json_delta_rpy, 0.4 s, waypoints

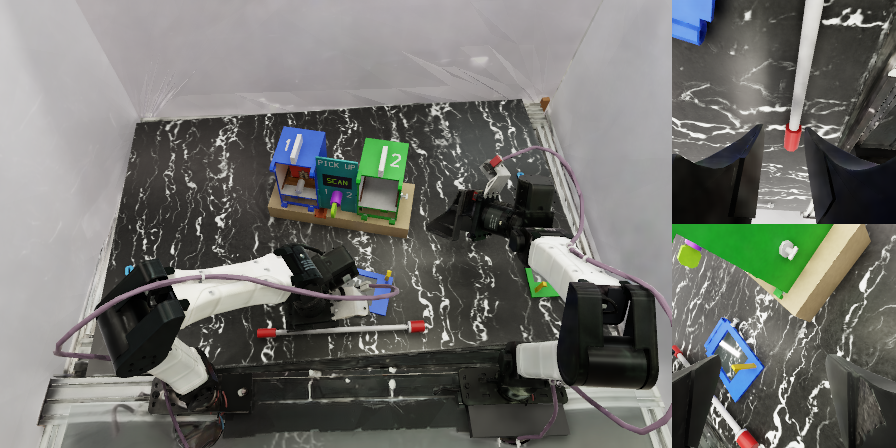R 312 -199 131, 59 69 -42, 41 -70 -58, 89. L 135 112 60, 6 -5 -100, -99 -8 -6, 31. Camera -184 18 967, 51 1 -86, -2 -100 -3

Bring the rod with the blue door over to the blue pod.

{"right": {"position": {"x": 0.2, "y": 0.0, "z": 0.0}}, "left": {"position": {"x": -11.0, "y": 2.2, "z": -2.8}, "rotation": {"roll": 3.9, "pitch": 3.8, "yaw": -3.1}}}
